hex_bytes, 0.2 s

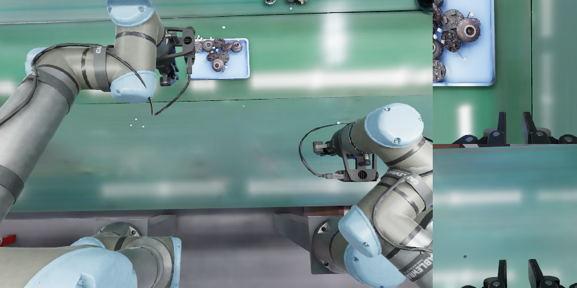R 296 757 122, 0 100 -1, -100 0 -2, 25. L -133 723 345, 10 99 5, 1 5 -100, 19. Camera 862, -2 98 19, 100 2 0

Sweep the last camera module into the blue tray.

800800800800800800B9170285377E800800800C91
